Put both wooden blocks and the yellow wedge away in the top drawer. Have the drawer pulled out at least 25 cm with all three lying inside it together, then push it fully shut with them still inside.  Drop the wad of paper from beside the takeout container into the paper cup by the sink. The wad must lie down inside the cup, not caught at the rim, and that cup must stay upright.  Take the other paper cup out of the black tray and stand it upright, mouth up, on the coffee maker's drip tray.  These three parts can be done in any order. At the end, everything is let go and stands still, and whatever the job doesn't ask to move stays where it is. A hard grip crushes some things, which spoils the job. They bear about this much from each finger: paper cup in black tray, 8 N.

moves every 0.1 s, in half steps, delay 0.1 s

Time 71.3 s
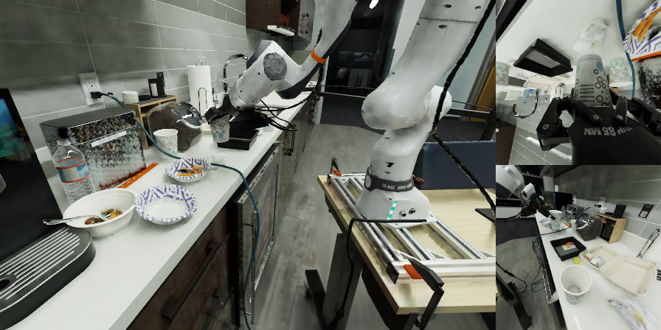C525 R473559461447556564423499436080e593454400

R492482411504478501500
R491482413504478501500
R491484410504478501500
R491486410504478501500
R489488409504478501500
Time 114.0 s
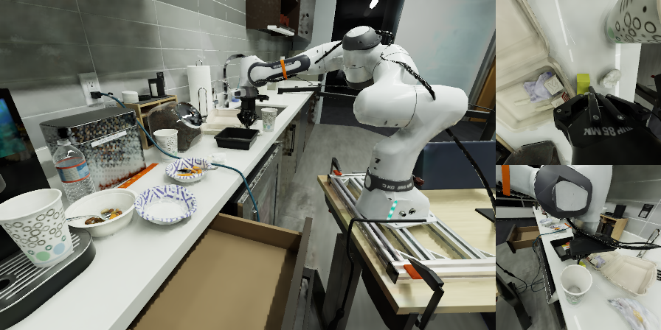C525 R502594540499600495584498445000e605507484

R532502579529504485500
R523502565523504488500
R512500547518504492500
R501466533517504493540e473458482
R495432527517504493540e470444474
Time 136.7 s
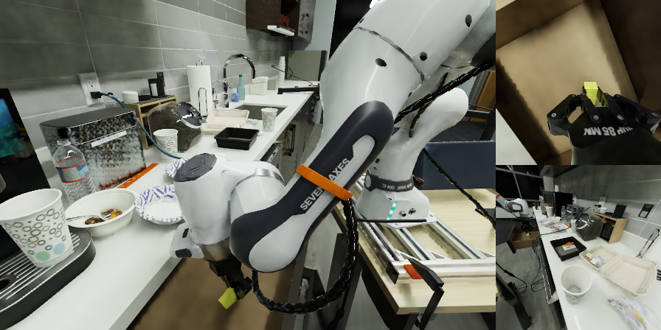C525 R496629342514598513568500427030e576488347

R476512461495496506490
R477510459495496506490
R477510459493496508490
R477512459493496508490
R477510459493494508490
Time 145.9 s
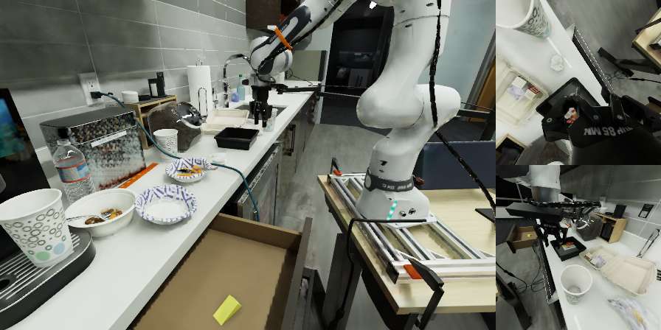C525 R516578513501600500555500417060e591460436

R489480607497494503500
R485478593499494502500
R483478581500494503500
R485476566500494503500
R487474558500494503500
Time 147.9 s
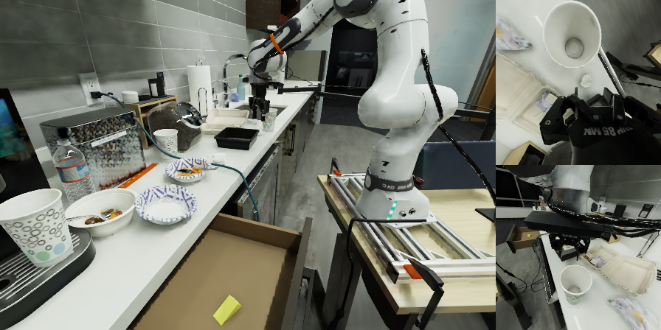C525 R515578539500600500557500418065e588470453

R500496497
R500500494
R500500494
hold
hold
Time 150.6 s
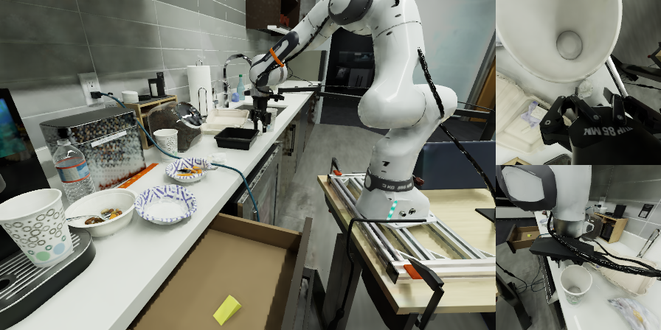C525 R517593537500600497558497418065e587474458

R487528515507502501500
R488522516507502501500
R488518516506502502500
R488514516506502502500
R488512516506502502500
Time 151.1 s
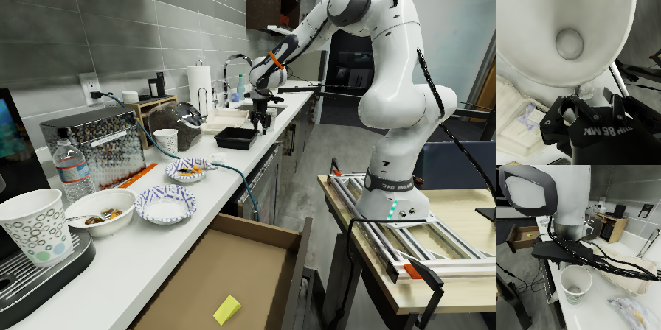C525 R517596537501600497558497419065e586475459

R487512515506502502500
R490512512504504501500
R492510509
R493504505
R495500503
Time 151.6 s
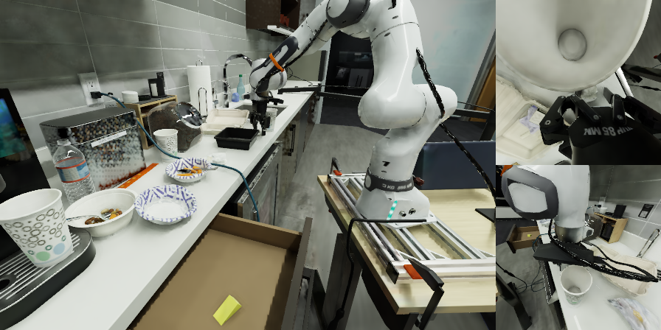C525 R517598539500600499557499418065e586476460

R495496503
R496494502
R497496500
hold
hold
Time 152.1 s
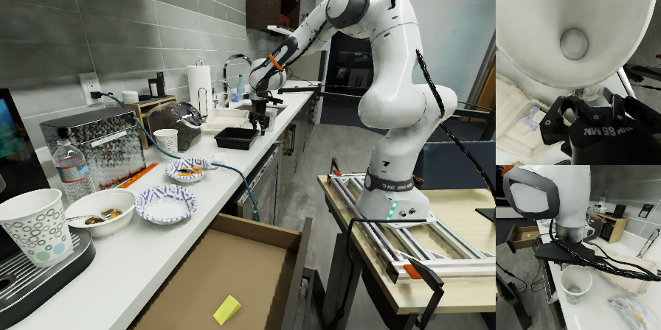C525 R516597539499600500557500418065e586476460

hold
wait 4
R503500500498500499460
R503500500498500499460
R501500498500500500460
R501500498500500500460
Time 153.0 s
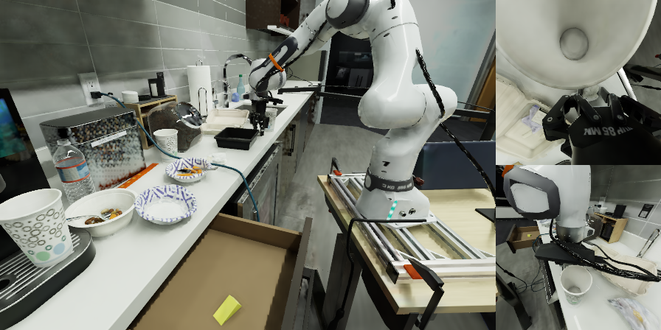C525 R516597539500600499557500418048e586477460

R501500498500500500460
R501500498500500500467
R501500498500500500468
R501500498500500500468
R501500498500500500468
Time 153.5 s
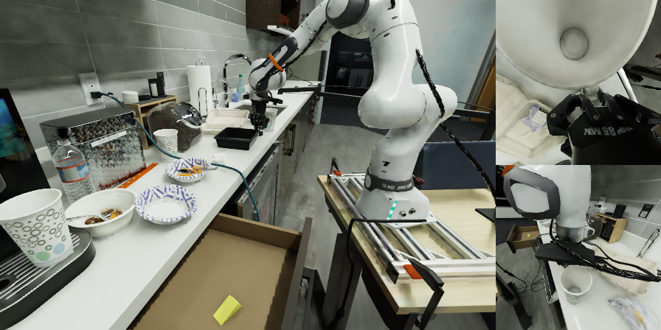C525 R516597539500600499557499418032e586476459

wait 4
R501462498
R501424498
R503382500
R504350498
R504334495
R505332491
R504358490
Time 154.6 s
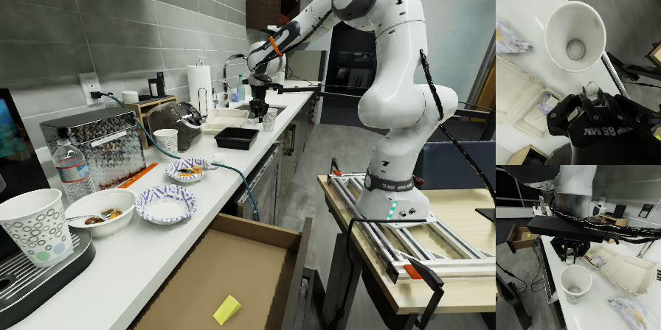C525 R515577540501600500555499417032e588471454

R502386491497494503490
R501432493497494503490
R500466494496494505490
R498488493496494505490
R498496493496494505490
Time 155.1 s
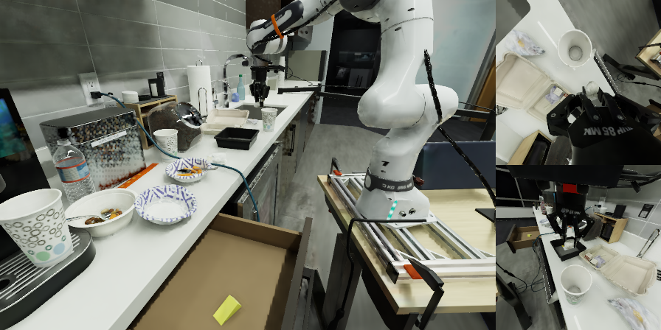C525 R516561540502600501555500417032e589467448

R497494495496494505490
R497494495496494505490
R498494496497496503490
R500494497
R501494498
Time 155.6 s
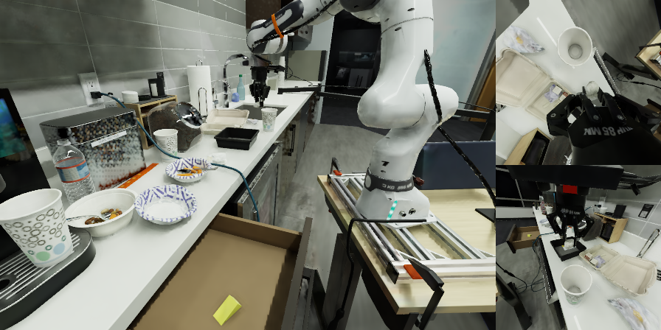C525 R516561539500600499557499418032e589467448

R501494498
R503496500
hold
hold
hold
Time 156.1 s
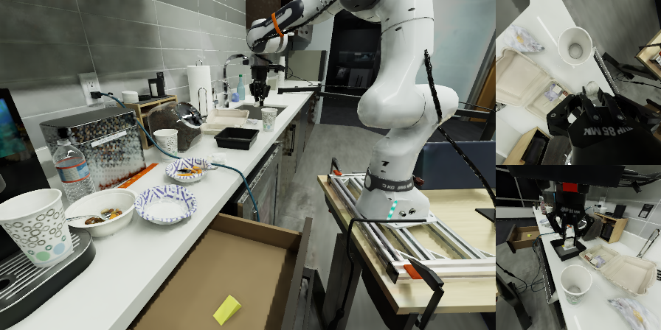C525 R516560539500600499557499418032e589467448

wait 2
R511502518508492494490
R522502535515484486490
R535502554523474480490
R539500568527470475490
R538502575531466474490
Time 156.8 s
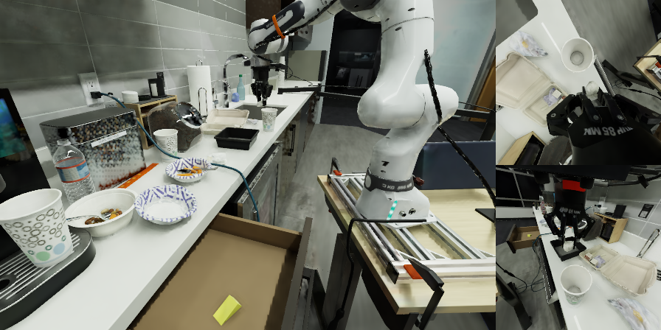C525 R520560543507600505563500423032e589467448

R531502577532466475490
R514504560526474483490
R509510553522474484490
R506514551520476486490
R506516551520476486490
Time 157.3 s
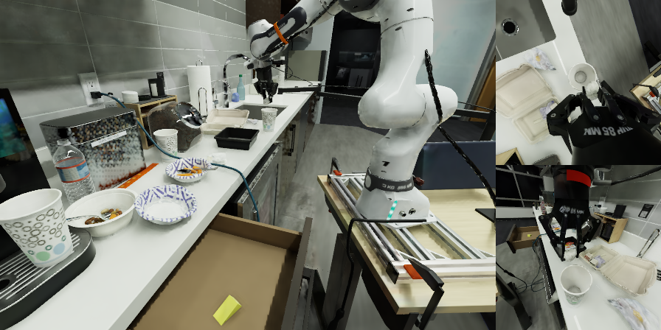C525 R528558553519596521575499434032e589467448

R501518541516480490490
R495524533514484493490
R490528526511486496490
R489530525511488496490
R489532522510488498490
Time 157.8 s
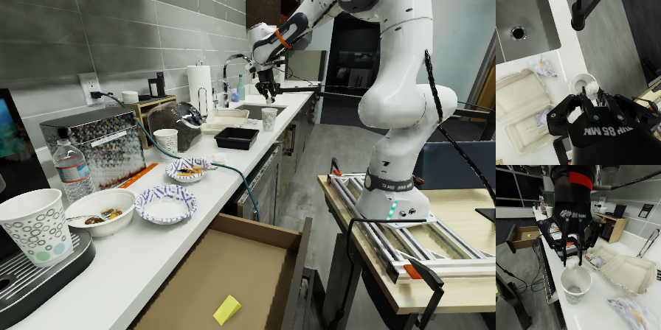C525 R532559558523593529580498440032e589467449

R489532522510490498490
R487532521510490498490
R484528518508490499490
R481524515507492501490
R481518513506494502490
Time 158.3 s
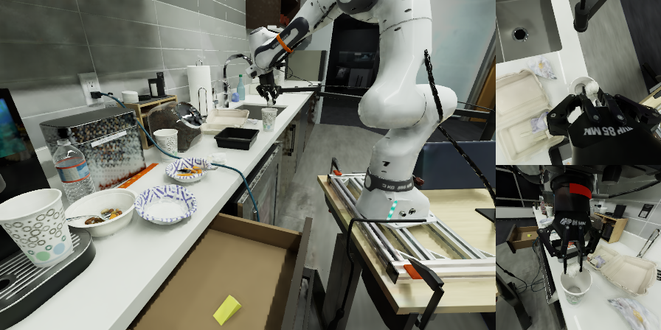C525 R533562560525592532582497443032e589467449

R480516511506494502490
R480514511506494502490
R480516511506494502490
R482514508
R490512505
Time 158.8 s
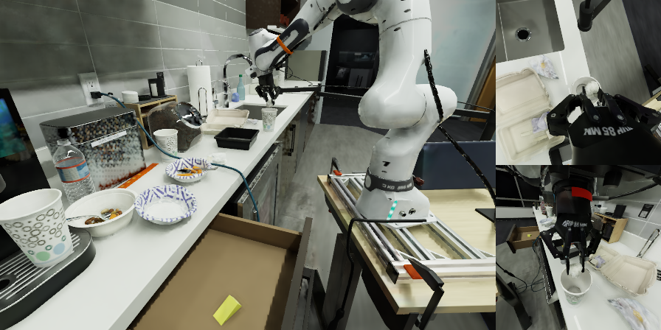C525 R532563561523591534584499445032e589468450

R495506503
hold
hold
hold
hold
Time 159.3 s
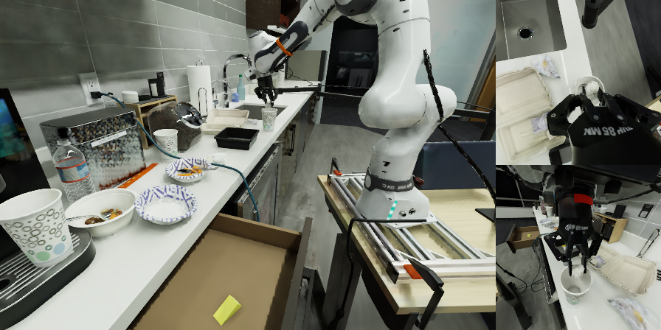C525 R531564562523591535584500446032e588468451

hold
hold
hold
hold
R501498498500500500525
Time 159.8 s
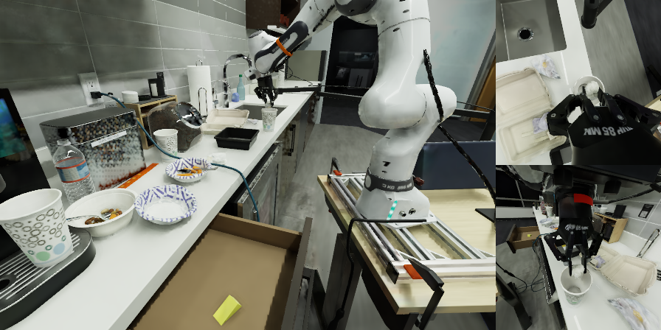C525 R530564562523591535584500445032e588468451

R501498498500500500525
R501498498500500500525
R501498498500500500518
R501498498500500500509
hold
